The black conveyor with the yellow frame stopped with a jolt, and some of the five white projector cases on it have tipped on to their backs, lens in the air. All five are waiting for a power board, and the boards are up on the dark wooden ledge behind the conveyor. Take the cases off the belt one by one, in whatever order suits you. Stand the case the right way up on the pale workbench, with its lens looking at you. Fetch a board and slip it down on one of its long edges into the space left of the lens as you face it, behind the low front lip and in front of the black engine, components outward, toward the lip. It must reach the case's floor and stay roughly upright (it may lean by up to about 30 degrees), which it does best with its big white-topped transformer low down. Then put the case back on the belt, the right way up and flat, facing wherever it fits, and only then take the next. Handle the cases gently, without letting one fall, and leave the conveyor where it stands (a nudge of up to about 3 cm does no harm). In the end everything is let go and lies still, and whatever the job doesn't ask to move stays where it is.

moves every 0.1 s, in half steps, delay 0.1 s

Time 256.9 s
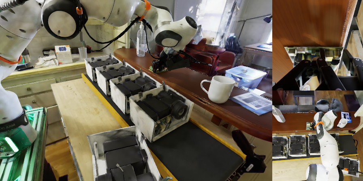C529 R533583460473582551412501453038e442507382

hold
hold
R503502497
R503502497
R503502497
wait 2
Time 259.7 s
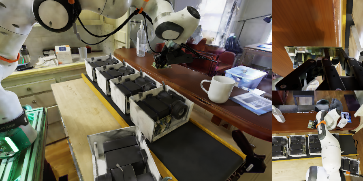C529 R536573454480583552405497469025e438500380

R451446415483586520490
R445450412486588521490
R441458408489590521490
R438462405492590521490
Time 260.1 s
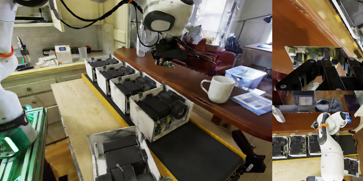C529 R534565443493585552401487509025e425487376

R434468400496590522490
R433470396500590521490
R431476393504590523490
R429480389507590523490
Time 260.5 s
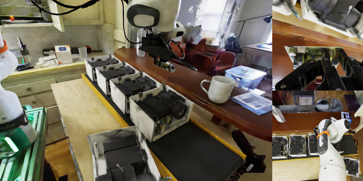C529 R529561429507586551416477550025e410477373

R427484386509588525490
R424488383511588525490
R424490383514588525490
R424492383516588523490
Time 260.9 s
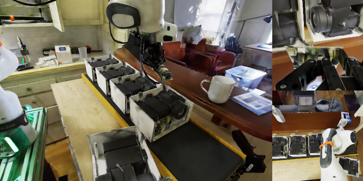C529 R522560412518585549449466579025e396471369

R425492381519588524490
R427492383520586522490
R428490384524586521490
R429490386527584521490
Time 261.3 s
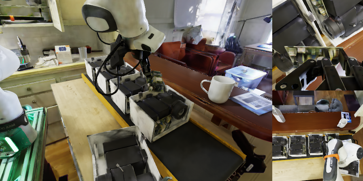C529 R514561393529583547490454588025e382468367

R429490386530584521490
R432490386532584520490
R434490388534582520490
R435490389536582519490
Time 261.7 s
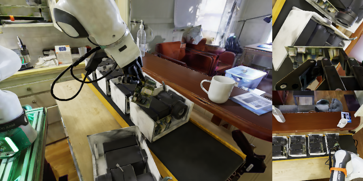C529 R506561374539580545531442576025e371468366

R435490389539580519490
R438490389541580519490
R439490391543578518490
R441490389546576518490
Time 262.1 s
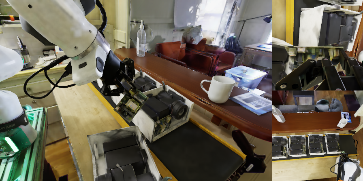C529 R497561356549576542562435545025e362469366

R443492398549574518490
R446492404552572515490
R448496418554570516490
R451498425557570513490
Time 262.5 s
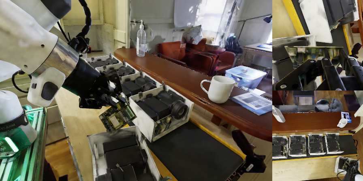C529 R490562338559571538576435503025e357470368

R454502437560568513490
R458504444562566512490
R463506456563564510490
R467508463565562509490
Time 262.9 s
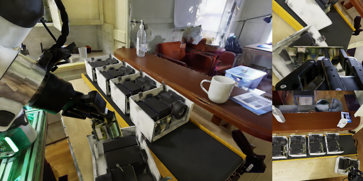C529 R484564326568565534573445459025e355470368

R467512473566560508490
R470516479568560506490
R473518482571558504490
R474518483572556502490
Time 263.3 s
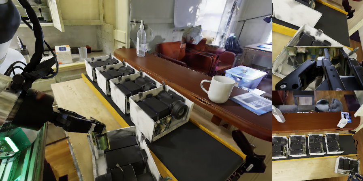C529 R479568320576557530556466424025e354470368

R478528485564548502490
R484540488555538501490
R492544494538524501490
R499546499525512501490
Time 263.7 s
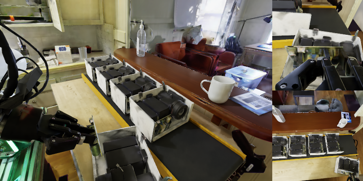C529 R475574317583549526535490407025e354470367

R504530499514504501490
R508516500508500500490
R510502499
R511494501
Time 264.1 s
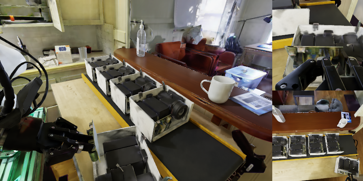C529 R474580317584549526531497405025e358469364

R513490499
R513488499
R511492498
R509496498
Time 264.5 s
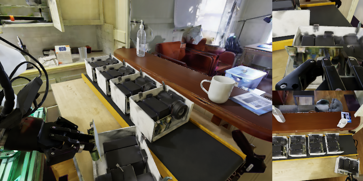C529 R474579317584548526531498405025e359469364

R504500499
hold
hold
hold
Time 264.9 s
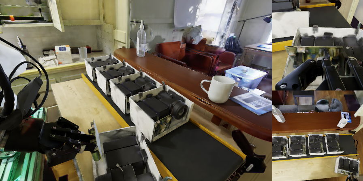C529 R475579317584547527532498405025e360469363

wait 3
R500508500
R499518499
R499534499
R499550499
R500562500
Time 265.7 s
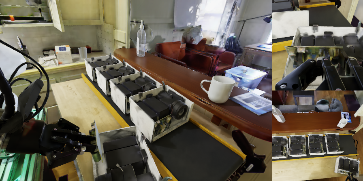C529 R475581317584547527530500405025e362469362

R503570500
R508574500
R513576499
R516578499494498500490
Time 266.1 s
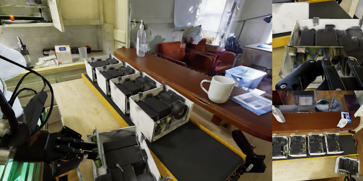C529 R476589318584546527530500405025e370468358

R514578498494498500490
R511574498496498501490
R507570496496496501490
R504562499496496501490
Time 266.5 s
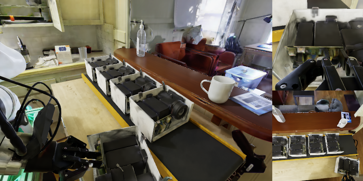C529 R478598318585546526530500404025e382469353

R501556499496496501490
R500544500496498501490
R499536499
R497524500
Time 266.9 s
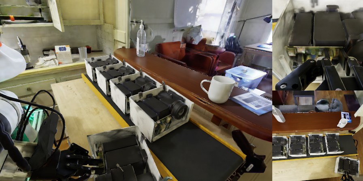C529 R478605318584547527530500405025e391471350

R494516500
R496510501
R496506501
R496504501
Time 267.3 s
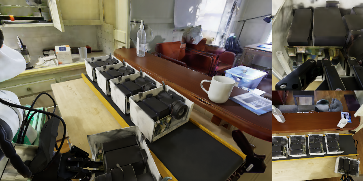C529 R478607318584547527530500405025e394472349

R496504501
R497504503
R497504503
R497502503
